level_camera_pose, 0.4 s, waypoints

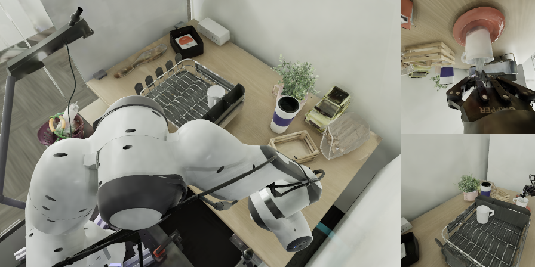R 195 840 403, -12 48 87, -99 -5 -11, 16. Camera 1168, 0 85 53, 100 0 0
R549710351488548587401495489016

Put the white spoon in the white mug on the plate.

R550713352490547588401497490000
